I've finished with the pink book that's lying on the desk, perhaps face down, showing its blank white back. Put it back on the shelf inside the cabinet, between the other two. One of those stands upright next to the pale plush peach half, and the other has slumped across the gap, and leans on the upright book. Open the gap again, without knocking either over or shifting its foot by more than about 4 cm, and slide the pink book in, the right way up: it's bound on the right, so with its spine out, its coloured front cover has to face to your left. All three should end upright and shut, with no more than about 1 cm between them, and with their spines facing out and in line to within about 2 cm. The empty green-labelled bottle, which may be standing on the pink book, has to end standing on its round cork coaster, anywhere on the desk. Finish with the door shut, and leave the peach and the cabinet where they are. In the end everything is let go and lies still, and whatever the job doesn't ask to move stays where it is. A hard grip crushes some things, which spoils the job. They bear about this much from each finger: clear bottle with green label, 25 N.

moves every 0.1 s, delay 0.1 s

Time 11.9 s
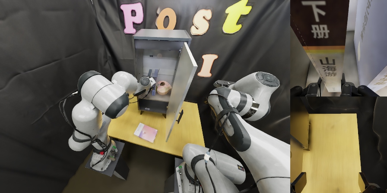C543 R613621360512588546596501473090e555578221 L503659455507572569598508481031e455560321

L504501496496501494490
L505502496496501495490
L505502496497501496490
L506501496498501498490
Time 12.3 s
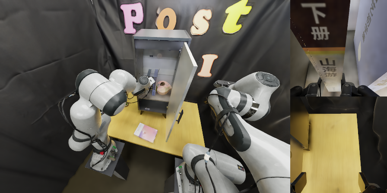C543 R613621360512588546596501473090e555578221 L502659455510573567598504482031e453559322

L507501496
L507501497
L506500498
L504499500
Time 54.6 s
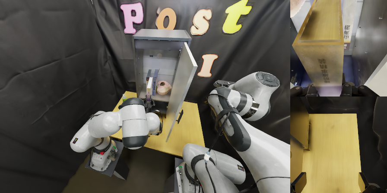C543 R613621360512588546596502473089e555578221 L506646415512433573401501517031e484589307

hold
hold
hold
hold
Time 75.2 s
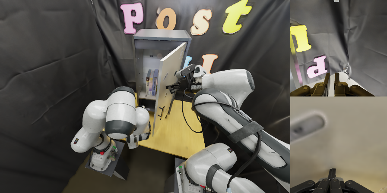C543 R530589370447556564576498565000e600583218 L450672399473474593404499472012e472574311

R462504537499510503500
R463503541499510503500
R467501540499510503500
R470502545499511502500e457461537
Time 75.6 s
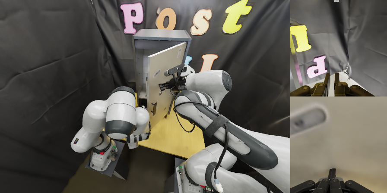C543 R519590377452555568581498559000e594574224 L450672399473474593404499472012e472574311

R473502549500512502500
R477502548500512502500
R479503552500512502500
R481503555500512502500
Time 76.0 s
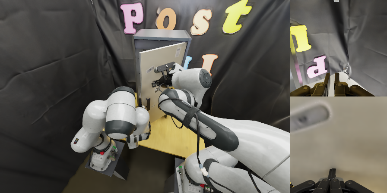C543 R511591387458554573586498551000e584565233 L450672399473474593404499472012e472574311

R484502552500511502500
R487502555500512502500
R489503558500513502500
R492502555501512501500
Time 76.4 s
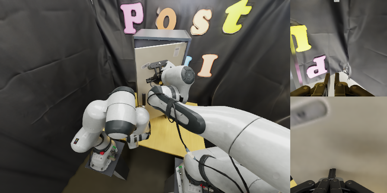C543 R505592399465554577591499542000e572559242 L450672399473474593404499471012e473574311

R494502557501512501500 Le499498505
R497502556502511501500 Le499498505
R499501553502510501500
R501501548501509501500 L502499500
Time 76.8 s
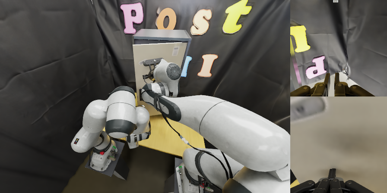C543 R502593411474553581595499531000e560556252 L450673399471474592404500470012e473574312

R502500542501508502500 L503499499
R503499536501506502500 L503499499
R504498529501505501500 L502499500
R504499525501504501500
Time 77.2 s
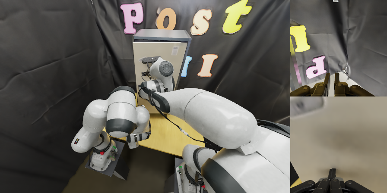C543 R502593421480553582597499524000e554555259 L450673399472474592404499471012e473574312

R504499522501503501500
R505499520501503501500
R504499517
R505499517
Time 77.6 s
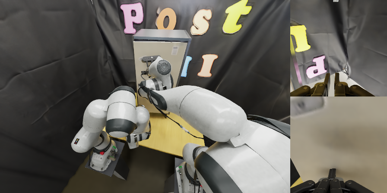C543 R502593424482553583598499522000e551555262 L450673399472474592404499471012e473574312

R505499518
R505500519501502501500
R505500518
R505500515
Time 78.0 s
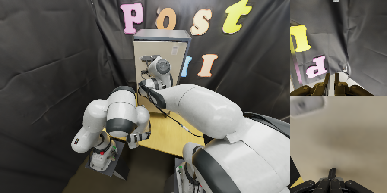C543 R502593427483553583598499521000e551555264 L450673399472474592404499471012e473574312

R505499513
R504499511
R504499510
R504500510
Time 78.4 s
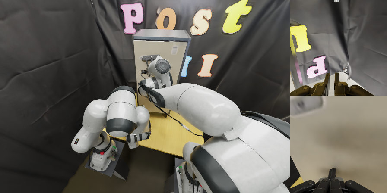C543 R503593428483553583598499520000e550555265 L450673399472474592404499471012e473574312

R503500509
R503500507
R501500504
hold
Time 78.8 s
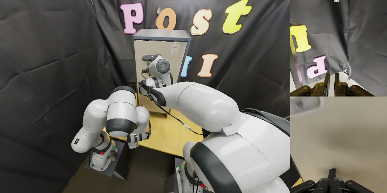C543 R503593430483552584598500520000e550555267 L450673399472474592404499471012e473574312

hold
R499500498
R499500497
R500500498
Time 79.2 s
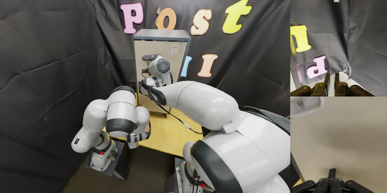C543 R503593431483552584598500520000e551555268 L450673399472474592404499471012e473574312

R501500498
R501500498
R501500498
R501500498
R501500498
R501500498
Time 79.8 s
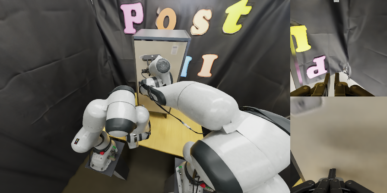C543 R503593431483552584598500520000e551555268 L450672399472474593404499471012e472574312

R501500498
R501500495
R500500492
R502498483
R504497473
R508496463
R511496459
R513497459
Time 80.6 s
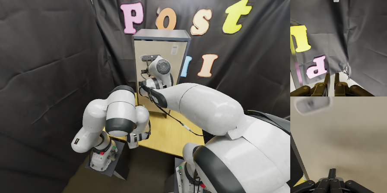C543 R502592426482551584598500521000e552555264 L450672399472474593404499471012e472573312

R513498464
R512499468
R511501473
R509502477
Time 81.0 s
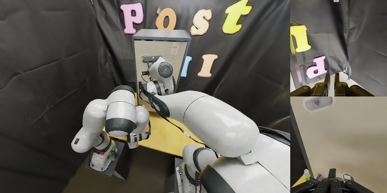C543 R504590418483551585598500520000e553557255 L450672399472474593404499471012e472573312

R508502479
R508502481
R507502481
R507502481
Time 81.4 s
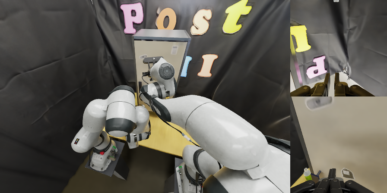C543 R505590415484551585598499519000e553558251 L450672399472474593404499471012e472573312

R506503483
R505503485
R505503488
R505503489
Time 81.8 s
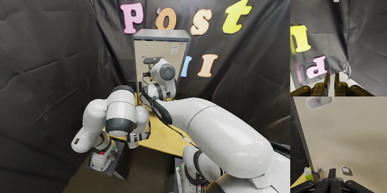C543 R506590413484550585598499519000e553559249 L450672399472474593404499471012e472573312

R504504490
R504504490
R503503491
R503501494
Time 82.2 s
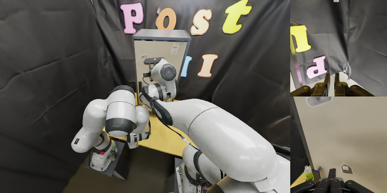C543 R506590412484551584598500519000e554559248 L450672399472474593404499471012e472573312

R502500497
hold
hold
R499501502
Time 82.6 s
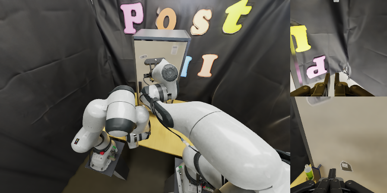C543 R507590410483552584598500520000e554560245 L450672399472474593404499471012e472573312

R499500502
R499500502
R499500502
R499500502
R499500502
R499500502
R499500502
R499500502500500500540 L501501500500500500540
R499500502500500500540 L501501500500500500540
R499500502500500500540 L501501500500500500540
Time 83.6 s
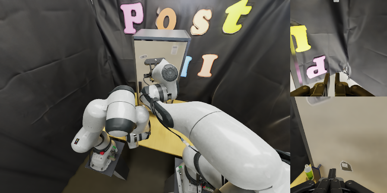C543 R507590409484552584598500520000e554560245 L450672399472474593404499471013e472573312

R499500502500500500540 L500501500500500500540
R499500502500500500540 L501501500500500500540
R499500502500500500540 L501500500500500500537
R499500502500500500537 L501500500500500500524
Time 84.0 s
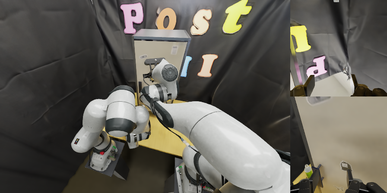C543 R507590409484552584598500520059e554560245 L450672399472474593404499471072e472573312

R499500502500500500524 L501500500500500500511
R499500502500500500511
R499500502
R499500502
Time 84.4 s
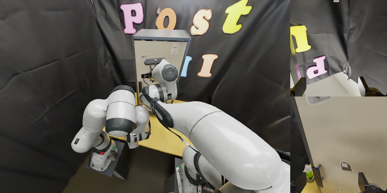C543 R507591410484552584598500519089e554560246 L450672399472474593404499471090e472573312

R499500502
R499499501
R499500501
hold
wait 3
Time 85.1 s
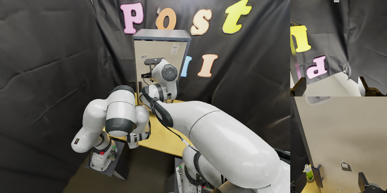C543 R507591410484552584598500519089e554560246 L450673399472474593404500471090e472573312

hold
hold
hold
hold
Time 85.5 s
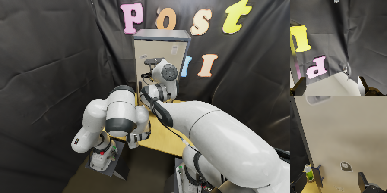C543 R507591410484552584598500519089e554560246 L450673399472474593404500471090e472573312

hold
hold
hold
hold
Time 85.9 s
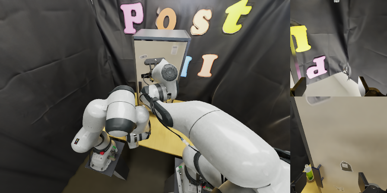C543 R507591410484552584598500519089e554560246 L450673399472474593404500471090e472573312

hold
hold
hold
hold
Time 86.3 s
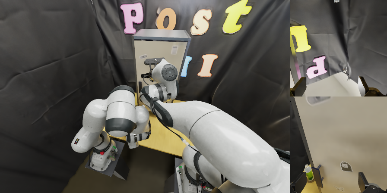C543 R507591410484552584598500519089e554560246 L450673399472474593404500471090e472573312

done
